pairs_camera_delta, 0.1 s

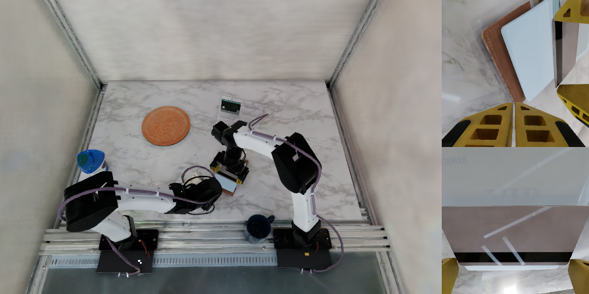R 25 114 997, -15 69 71, 89 41 -22, 85. L -11 168 958, 44 -1 90, 57 -77 -29, 0. Camera 954, 1 -51 -86

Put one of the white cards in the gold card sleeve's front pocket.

R: position x=+4 y=+9 z=+5 rotation rx=-2.0 ry=+0.5 rz=-0.2 grip=-2 | L: position x=+0 y=+0 z=+0 rotation rx=-0.1 ry=+0.0 rz=+0.0
